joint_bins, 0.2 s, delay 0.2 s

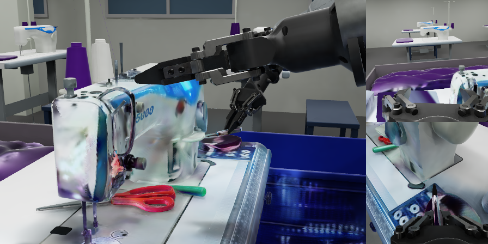R joints 82 -33 -136 81 23 7 -56, 330 -415 50, 41 58 -71, 81 -59 -1, 13. L joints 125 -75 -37 -136 -9 -3 0, 302 216 267, 96 -13 -24, -14 -99 -3, 89. Camera 169 648 327, 24 -94 -23, -97 -25 0

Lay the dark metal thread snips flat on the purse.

138 127 120 118 126 132 126 0 128 128 128 128 128 128 128 255
